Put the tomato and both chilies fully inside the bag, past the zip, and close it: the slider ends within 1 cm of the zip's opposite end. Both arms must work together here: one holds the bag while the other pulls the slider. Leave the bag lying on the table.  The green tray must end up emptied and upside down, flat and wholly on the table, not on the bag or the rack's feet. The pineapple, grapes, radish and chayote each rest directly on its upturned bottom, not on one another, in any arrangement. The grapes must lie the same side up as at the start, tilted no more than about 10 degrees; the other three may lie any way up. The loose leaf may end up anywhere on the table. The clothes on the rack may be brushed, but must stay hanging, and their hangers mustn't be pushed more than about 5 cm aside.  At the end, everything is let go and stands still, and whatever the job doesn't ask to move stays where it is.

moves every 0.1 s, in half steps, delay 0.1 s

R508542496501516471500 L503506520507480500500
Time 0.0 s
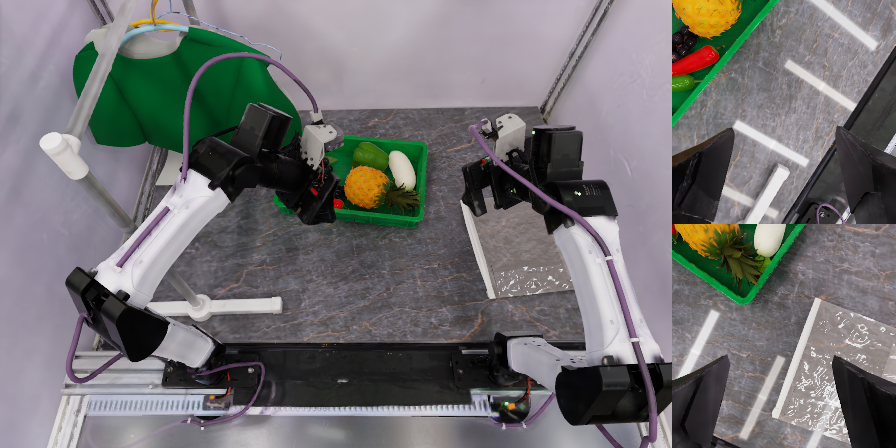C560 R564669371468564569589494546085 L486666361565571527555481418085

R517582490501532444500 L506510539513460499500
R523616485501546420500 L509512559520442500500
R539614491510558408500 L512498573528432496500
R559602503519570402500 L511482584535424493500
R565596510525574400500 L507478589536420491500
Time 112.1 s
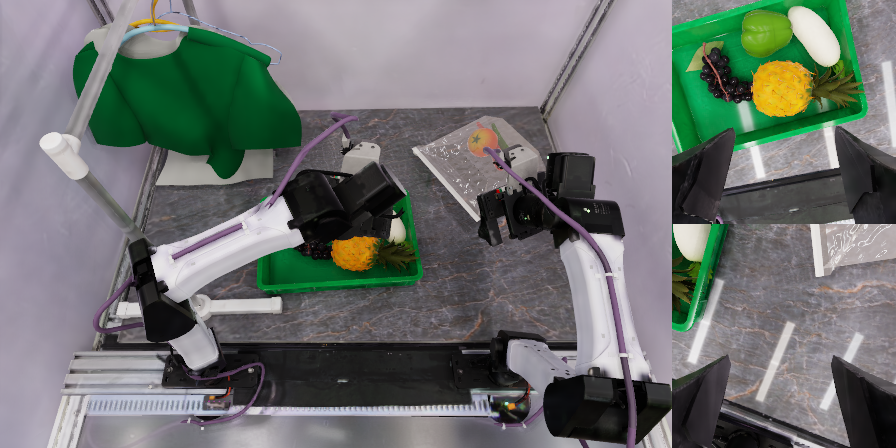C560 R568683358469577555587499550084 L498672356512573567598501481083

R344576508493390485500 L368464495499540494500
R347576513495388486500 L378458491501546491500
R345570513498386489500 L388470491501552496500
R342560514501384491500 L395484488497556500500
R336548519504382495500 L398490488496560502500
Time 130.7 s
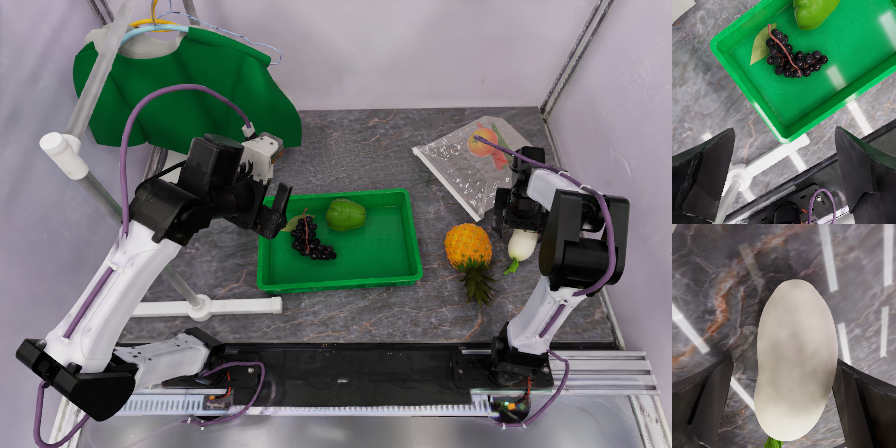C560 R604729376531594517592475470079 L460665355536573558586498449083

R480426493
R474384491
R470346498
R463334507506492499505
R455346497502486501505
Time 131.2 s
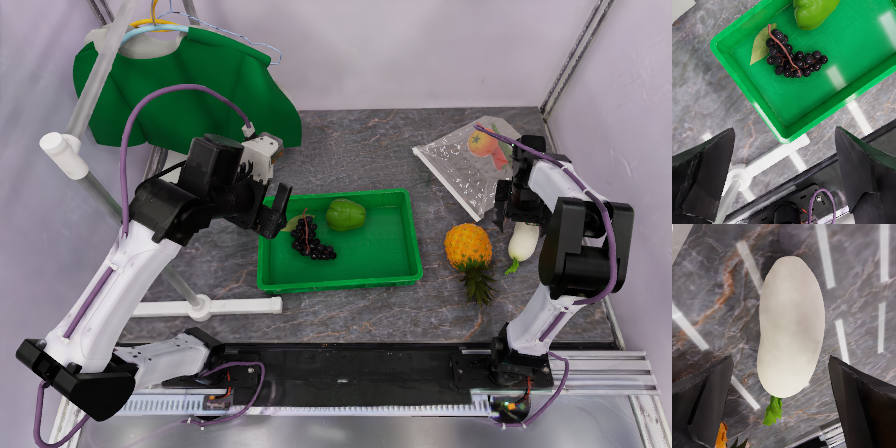C560 R601713378532593519592474469080 L460665355536573558586498449083

R408398488494454501500
R367438485490426500500
R332466490490402500500
R319476497494392501500
R321486499493388503500
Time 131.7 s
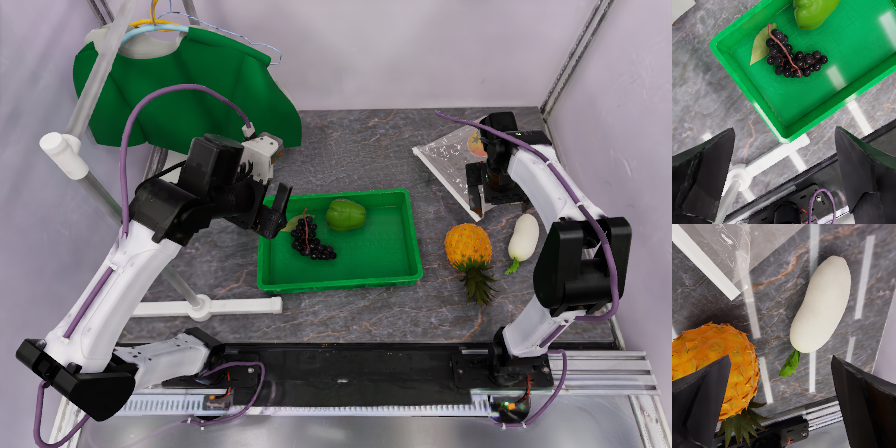C560 R577701379524592530596472509083 L460665355536573558586498449083

R321490501495388504500
R318488509496386505500
R313488516498386506500
R309486522498384506500
R302482527501384508500
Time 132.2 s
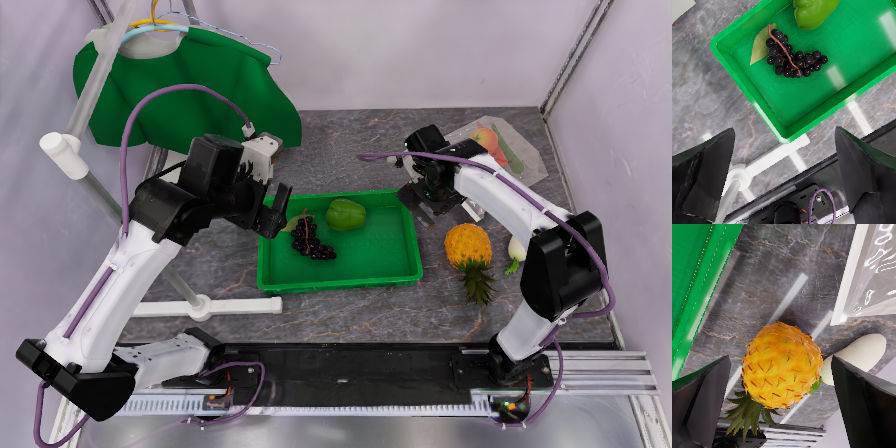C560 R545702378503594534568473568083 L460665355536573558586498449083

R299478525501382508500
R297478521501380508500
R326500522501396508500
R354522520499412509500
R409522510497442508500
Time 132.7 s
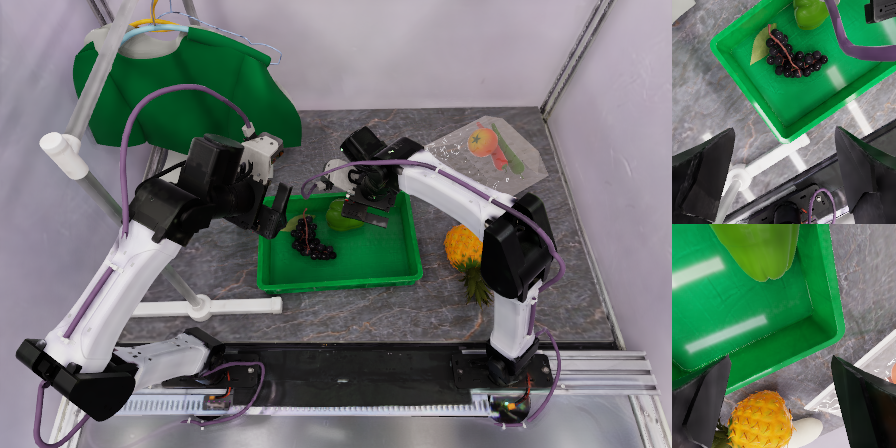C560 R513704382483594529516473595083 L460665355536573558586498449083

R441504509499462509500
R459482505502476511500
R463470503502482514500
R464470501502486514500
R466470503502488514500
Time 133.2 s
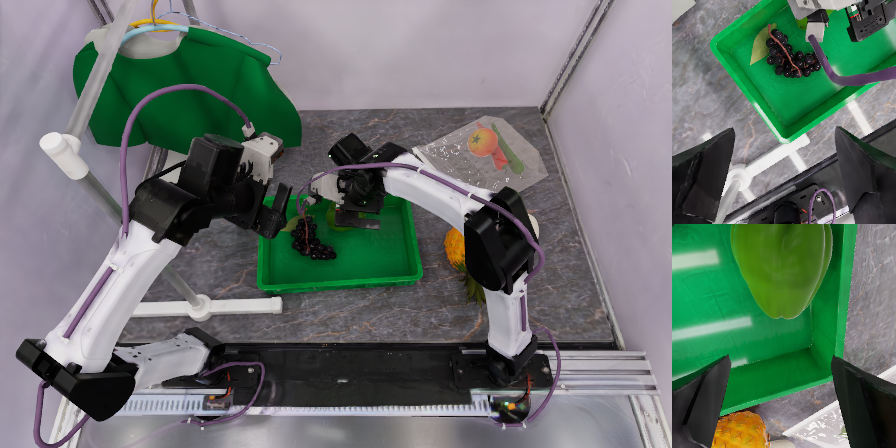C560 R509708383481595525504475597083 L460665355536573558586498449083

R470474501502490511500
R480482498500494507500
R491492496
R498498496
R505502496
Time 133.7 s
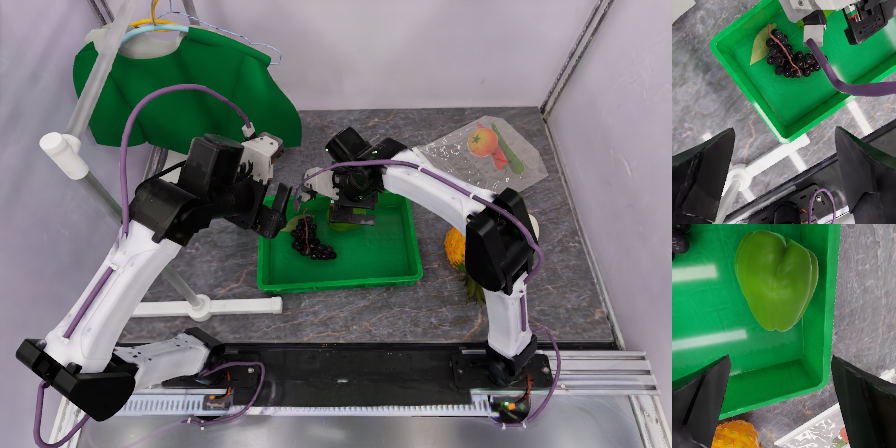C560 R505705384474593525501474597083 L460665355536573558586498449083

R507502497
R507502497
R507502497
R506502499
R504502498
hold
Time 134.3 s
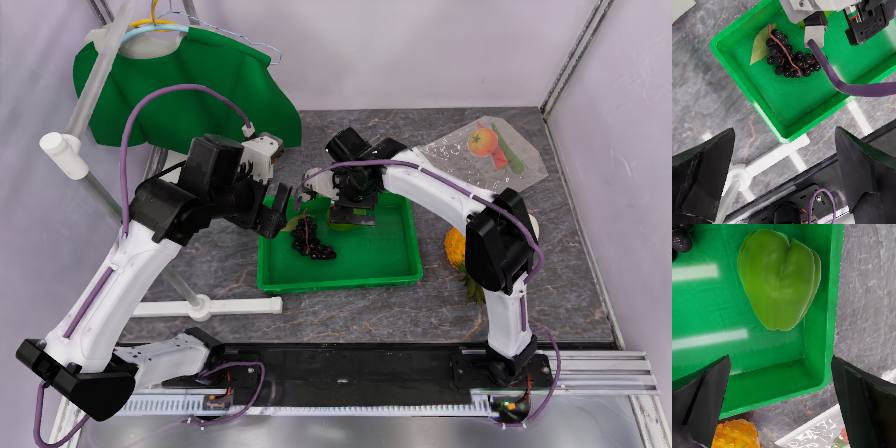C560 R505705383475594525501475597083 L460665355536573558586498449083

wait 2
R475520504500498500500
R449540505500494500500
R451540506
R463534507
R478542516
R483550527505502504500
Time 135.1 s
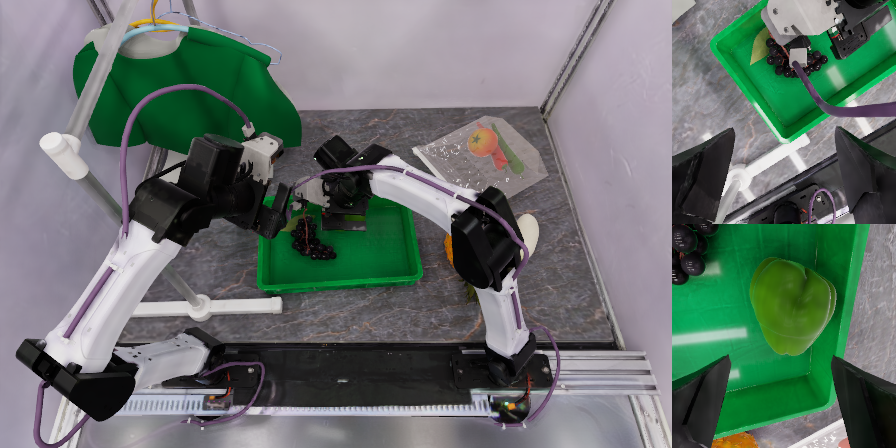C560 R500710382475594522497476597083 L460665355536573558586498449083

R481572533505502504500
R484594533
R494582523
R500558517
R500538510
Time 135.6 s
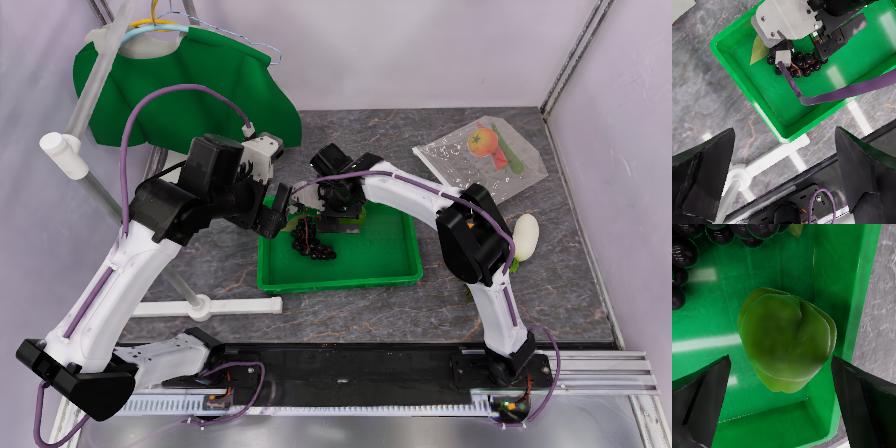C560 R496720386474594523497475597083 L460665355536573558586498449083

R503534507
R503542502
R507548497
R507542500
R507536500
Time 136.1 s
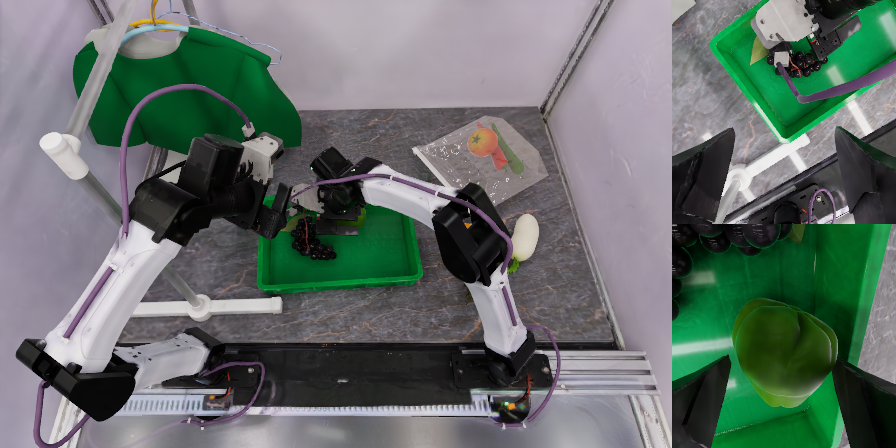C560 R496722386472593524498474597083 L460665355536573558586498449083

R506530502
R507530500
R508530499
R508530499
R508528499
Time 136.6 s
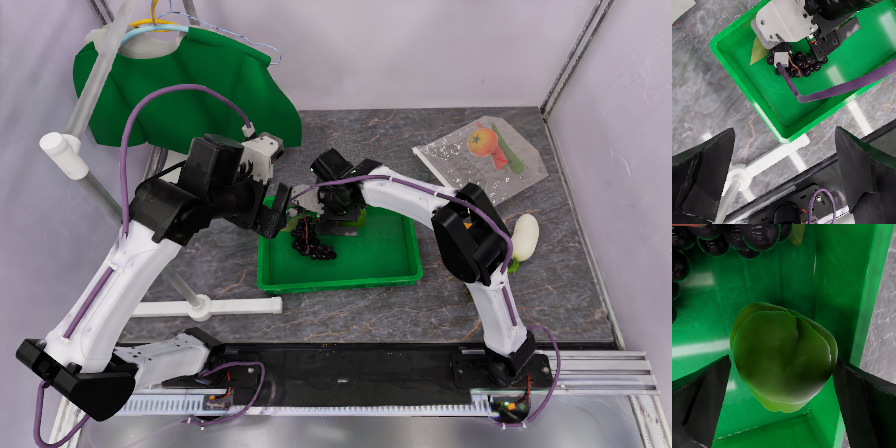C560 R496723386472593525498474596083 L460665355536573558586498449083

R507520500
R504510501
hold
R500496503
R502496501
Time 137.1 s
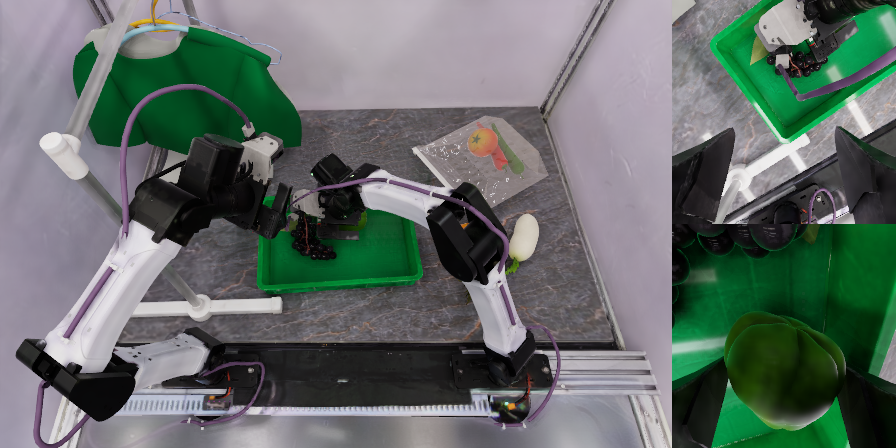C560 R496726386474593524497475597083 L460665355536573558586498449083

R502496501
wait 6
R500496500500500500460
R500496500500500500460
R498496499500500500460
R500496500500500500460
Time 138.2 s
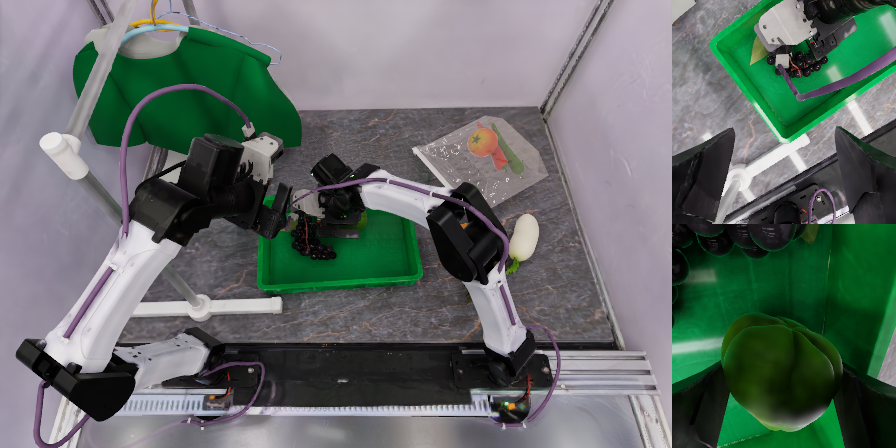C560 R496726386474593524497475597076 L460665355536573558586498449083

R500496500500500500460
R500458500500506500490
R501418498500512500490
R500380500502518501490
R496352505502522504490
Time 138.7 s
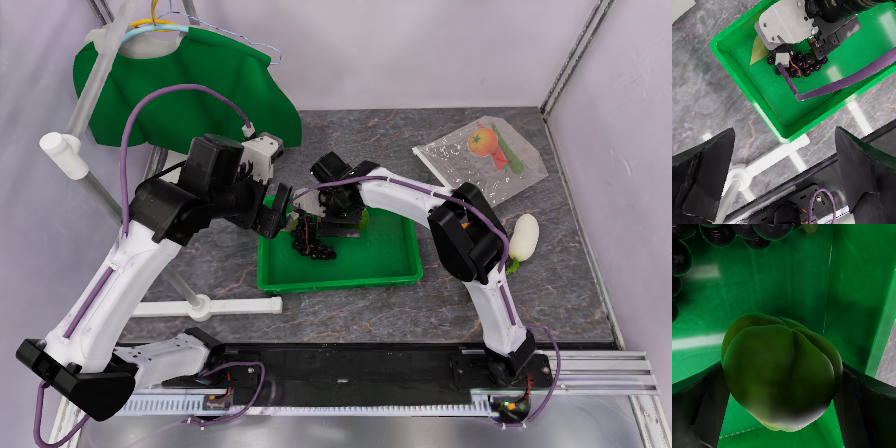C560 R497721386476594523500476597076 L460665355536573558586498449083

R501344498502524504490
R507344490502524501490
R525364476498528499490
R542386466495532496490
R588436443492552494490
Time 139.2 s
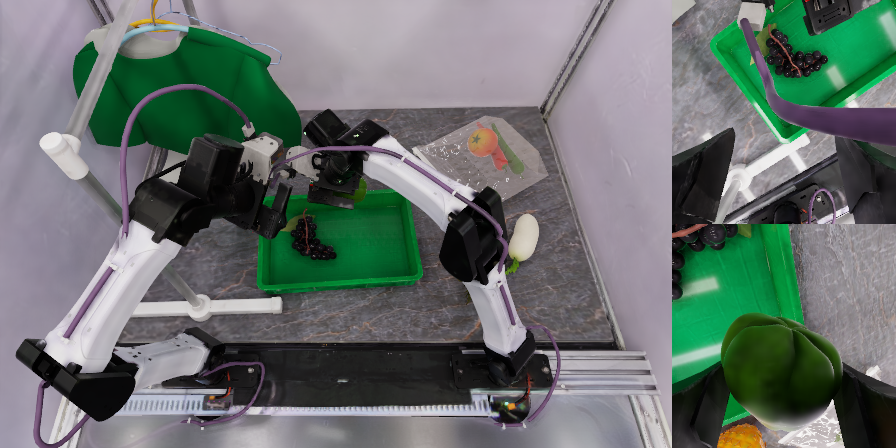C560 R497693389475592531516472595076 L460665355536573558586498449083

R628464429492572494490
R662478420495588496490
R673474425502596501490
R673476435508602503490
R668486439509604504490
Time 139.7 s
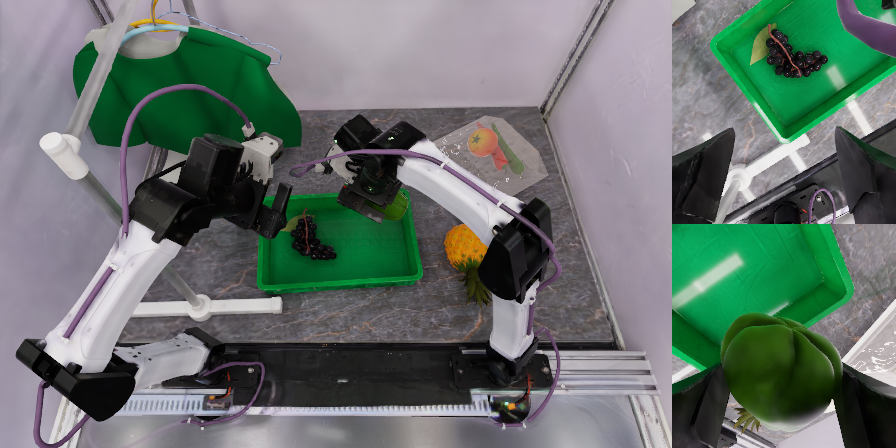C560 R525689373495595532555476580076 L460665355536573558586498449083

R663494438508602503490
R663500435506602502490
R666500430506602499490
R667500426504600498490
R668502422502598497490
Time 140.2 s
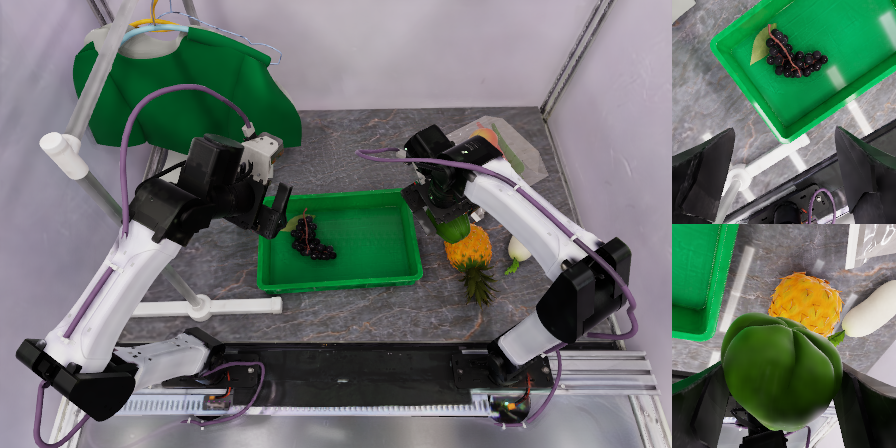C560 R557688361513594532592476532076 L460665355536573558586498449083

R669502420501598496490
R667504419499596494490
R666504418496594495490
R664506416496590495490
R663506415494588495490
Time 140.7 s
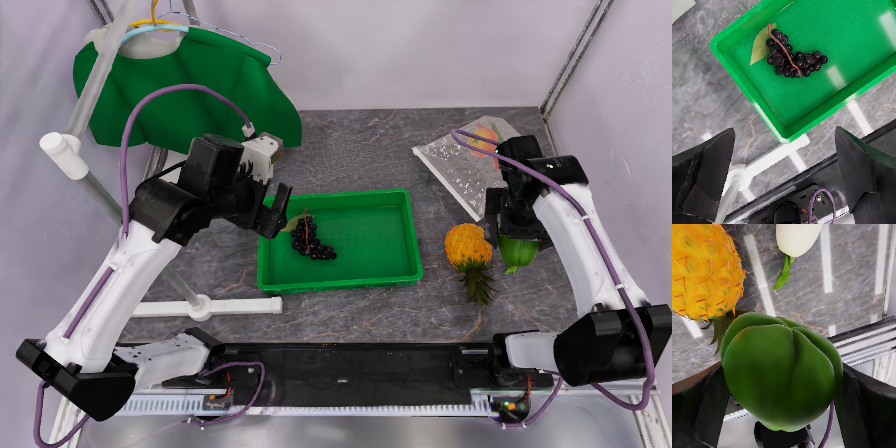C560 R590688347530593519592477469076 L460665355536573558586498449083

R630530429494570495490
R599554446492550497490
R550592472494520498490
R525614496
R513626512502496497490
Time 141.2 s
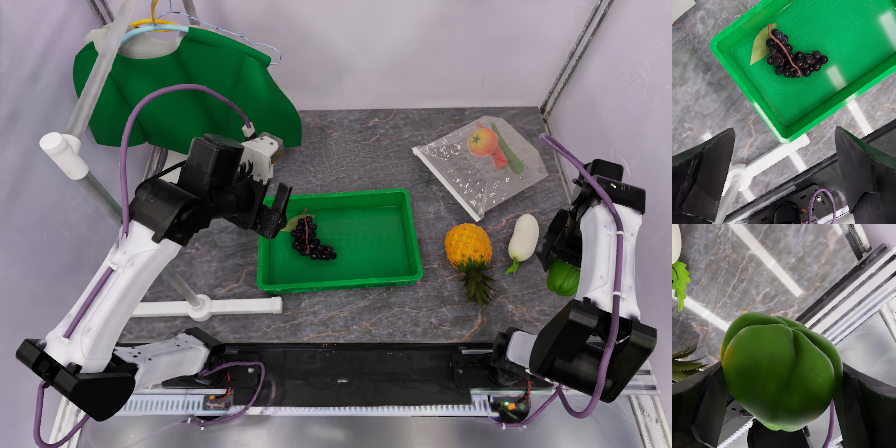C560 R608699334534594501574474438076 L460665355536573558586498449083

R514628522506494495490
R516618529510496493490
R516614529510496493490
R514590528509496494490
R514568528507496493490
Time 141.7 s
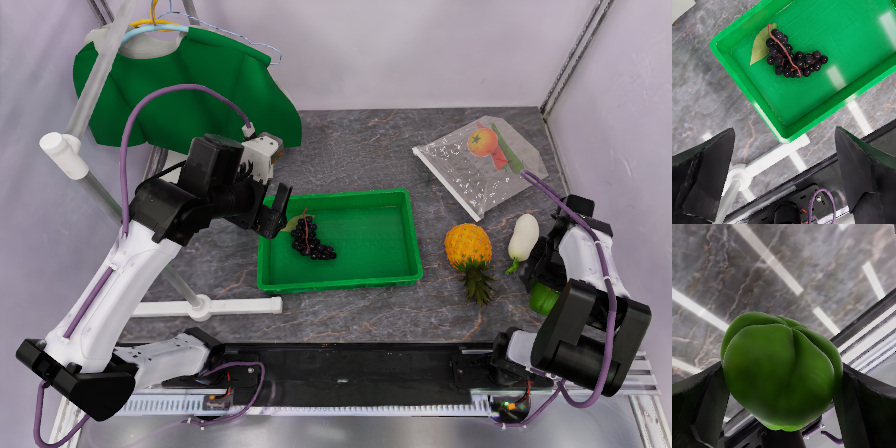C560 R608723334533594501575474439076 L460665355536573558586498449083

R516536526507496493490
R513520519506496495490
R509508511504496495514
R505508504501496496509
R503508500497496498509
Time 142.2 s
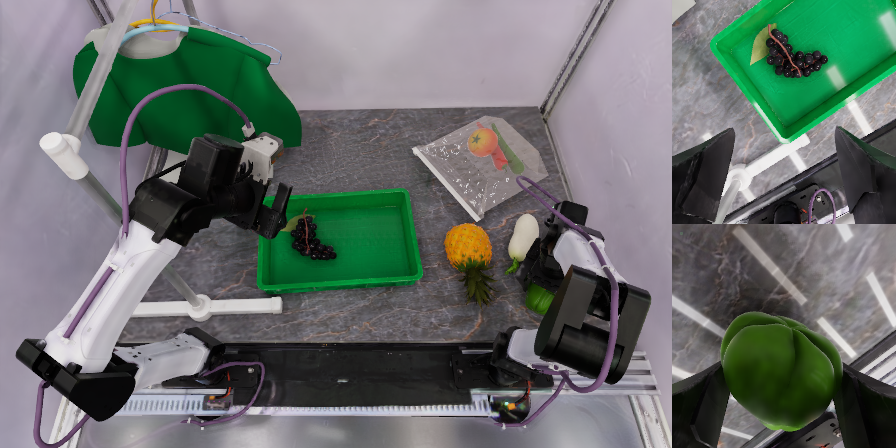C560 R609726338535594505574476438083 L460665355536573558586498449083

R501508496
R502506497
R501504496
R501502496
R501500498 L513536519484478501500
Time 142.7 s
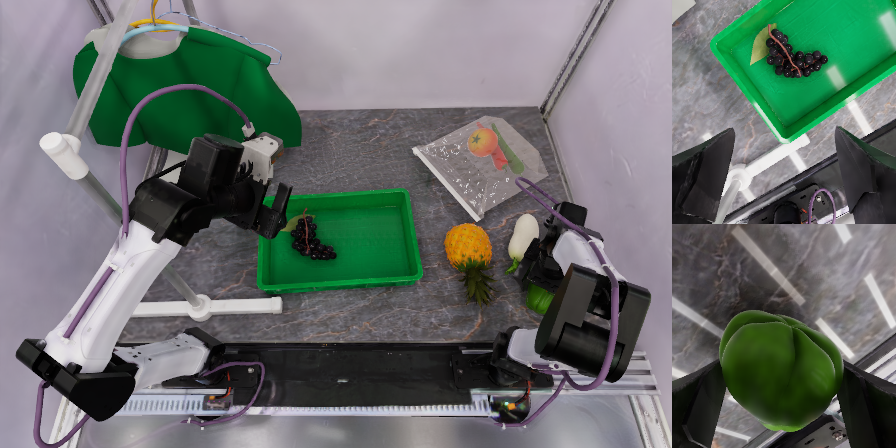C560 R610727337535593505575475439083 L460665355536573558586498449083

L526572536468456504500
L539604553455434504500
L541618562449422505500
R490470503 L539610563453414503500
R482442504 L537588561460410501500
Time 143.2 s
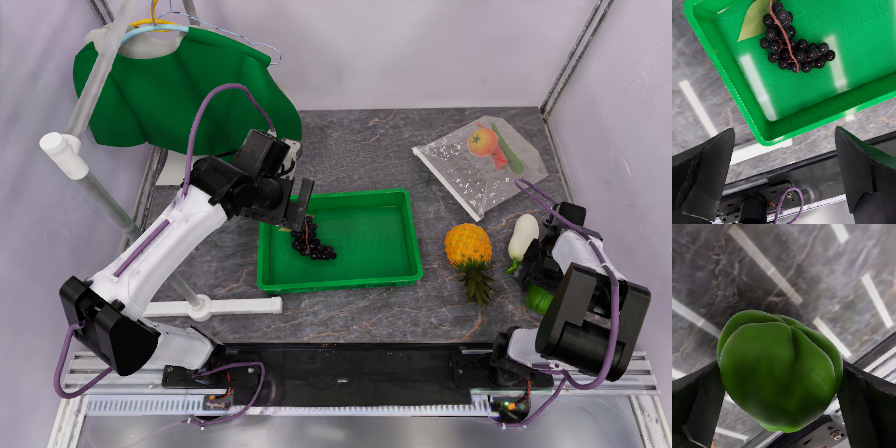C560 R610727337536593504575474440083 L467686363514590541597494478083

R476412505 L537578559461408499500
R477388511506506499500 L536588553456410503500
R485374504506508499500 L523602536462426505500
R486370492502510501500 L508608523469442505500
R490406483496508502500 L494568505483462503500
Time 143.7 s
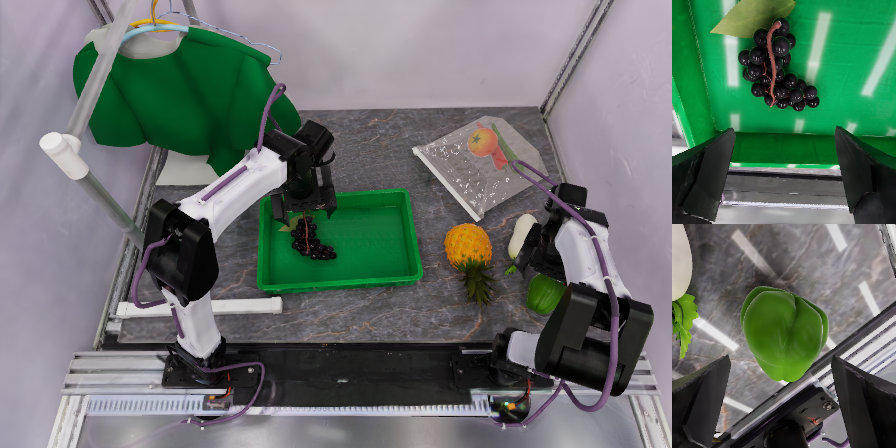C560 R607710340537593508577475441083 L476706374497598520597498524083

R490444480496508502500 L492530501493476500500
R491476479495506504500 L491510496496486499500
R492486484496506502500 L489504495494490501500
R496486492 L487506491494492501500
R498486499503506500500 L487506491493494503500
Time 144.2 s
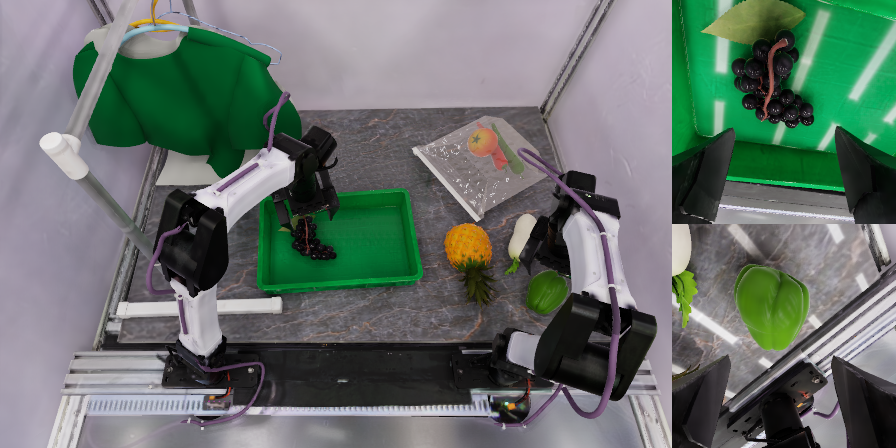C560 R606705338536593504576473441083 L476709375497598520595497532083

R499486502504504501500 L487506491493496503500
R501486506506504499500 L490504490496498502500
R501490506 L493504490
R500494503 L495502489
L499498494
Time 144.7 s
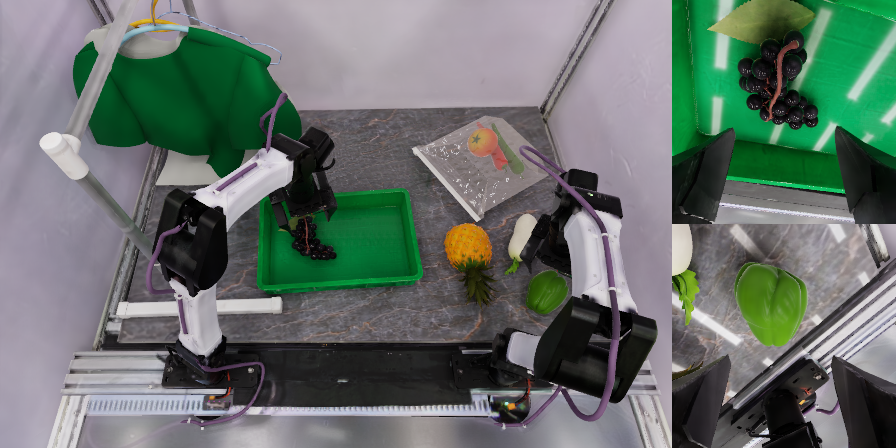C560 R605703338536593505575474439083 L475710374495598517594499534083

L501496498
L501496498
L502496501
L502496501
L502496501
L502496501
L502496501
L502496501
L502496501
L493514493500492500500
L485534487500484500500
L485532487500484500500
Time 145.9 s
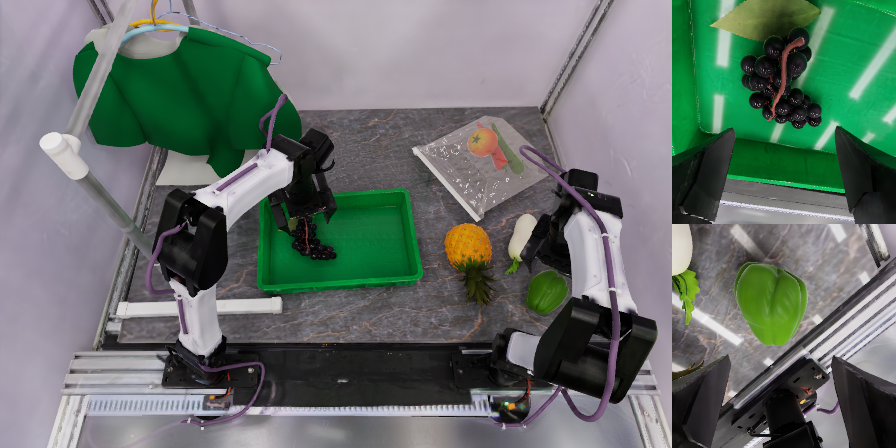C560 R605703338536593505575474439083 L474712372494599515593500536083

L493520500504488498500
L502528518508492496500
L501550523508494496500
L498572520507496497500
L498582523504496498500
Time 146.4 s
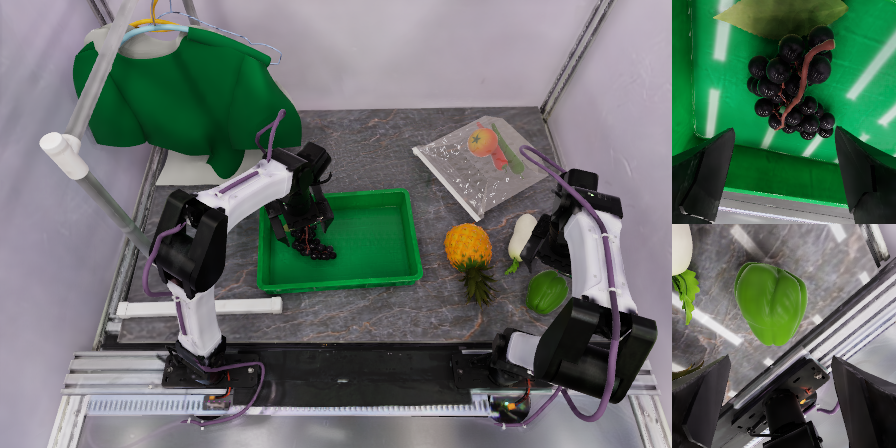C560 R605703338536593505575474439083 L472719370494599515592500539083

L501578526
L501574526
L502554518
L501536516
L501522513
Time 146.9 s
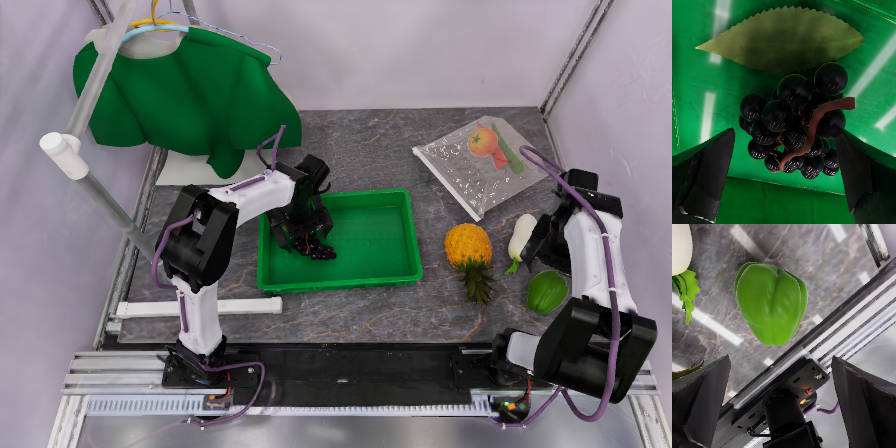C560 R605703338536593505575474439083 L473728372495599516591498540083

L499520509
L496520505
L495522504
L496520502
L496514502
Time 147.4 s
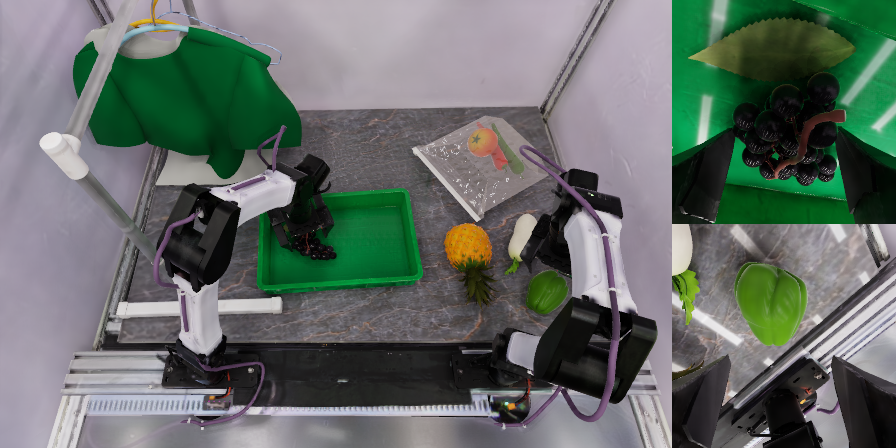C560 R605703338536593505575474439083 L473730374495598517591498541083

L497506500
hold
hold
L500502500500500500460
L500502500500500500460
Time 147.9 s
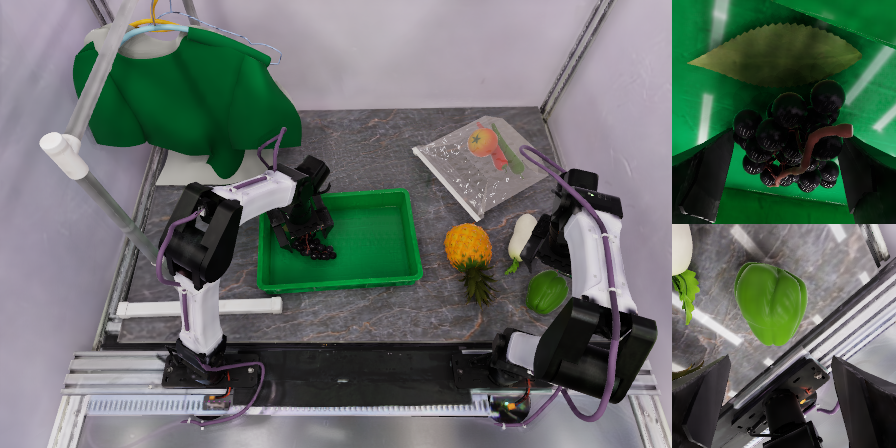C560 R605703338536593505575474439083 L472730373494599516591499541074

L502502501500500500460
L502502501502500501460
L502502501502500501460
L502502501502500501460
R462492515506490502460 L502460501
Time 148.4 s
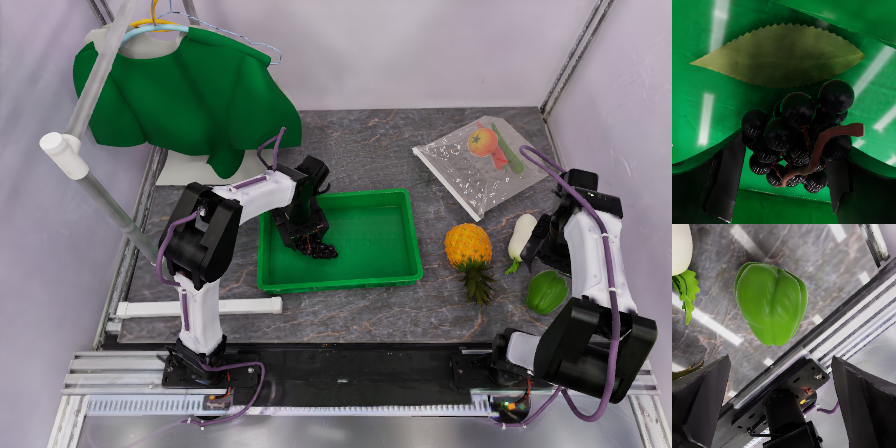C560 R605703338536593505575474439083 L472730373494599516591499541062

R424482529510482503460 L500420500
R377482547518472506460 L498380496
R354484552523472506474 L497346498
R345494551524476508479 L483326483516512499490
R345498551524480508490 L467320464524526498490
